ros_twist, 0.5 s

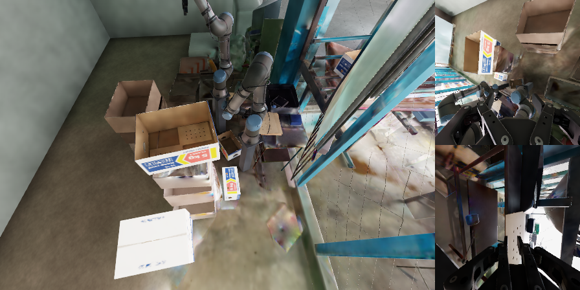R 143 -110 45, 81 -32 -49, 46 -18 87, 25. L -166 515 697, -23 -47 -85, 11 86 -51, 88. Camera -566 -970 1300, 19 49 -85, 91 -42 -4

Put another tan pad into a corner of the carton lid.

right_twist: {linear: {x: 0.024, y: -0.009, z: -0.034}, angular: {x: 0.00, y: 0.00, z: 0.02}}
right_gripper: {position: 0.026}
left_twist: {linear: {x: 0.000, y: 0.000, z: 0.000}, angular: {x: 0.00, y: 0.00, z: 0.00}}
left_gripper: {position: 0.088}
